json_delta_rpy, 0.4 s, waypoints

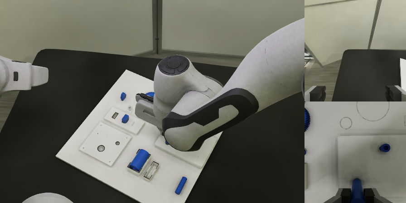R 453 69 62, 0 1 -100, -42 -91 0, 15. L 518 482 209, 71 0 -71, -1 -100 0, 76. Camera -125 64 955, 61 5 -79, 9 -100 0

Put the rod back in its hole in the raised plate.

{"right": {"position": {"x": -1.3, "y": 0.4, "z": -5.5}, "rotation": {"roll": -0.5, "pitch": -0.2, "yaw": 0.2}, "grip": 0.00}, "left": {"position": {"x": -0.4, "y": 0.1, "z": -0.1}, "rotation": {"roll": 0.0, "pitch": 0.1, "yaw": -0.1}, "grip": 1.00}}
